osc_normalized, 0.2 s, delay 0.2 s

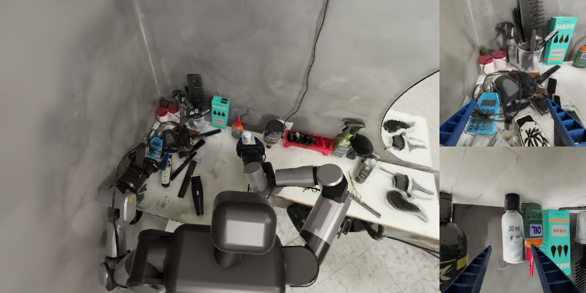R 553 -82 89, 91 7 -41, -10 99 -5, 59. L 441 318 117, 93 -25 -27, -25 -97 0, 101. Camera -107 27 1081, 52 2 -85, 7 -100 2

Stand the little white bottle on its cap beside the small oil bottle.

[-0.138, -0.008, 0.057, 0.000, 0.000, 0.000, -0.16, 0.000, 0.000, 0.000, 0.000, 0.000, 0.000, -1.00]
